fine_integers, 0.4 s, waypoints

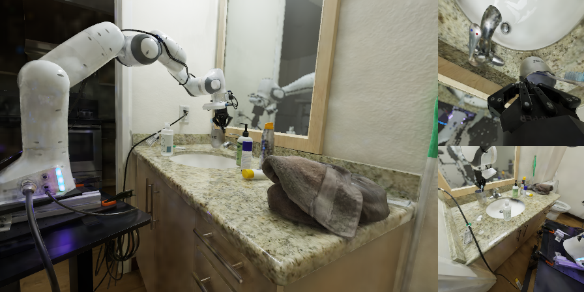R 817 -96 122, 24 -7 -97, -14 99 -10, 5. Camera -221 -821 208, 80 58 -14, 59 -80 6
81715,-9615,12211,-2144,28986,-1218,496

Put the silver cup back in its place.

81966,-6815,12083,-2108,28962,-1176,0
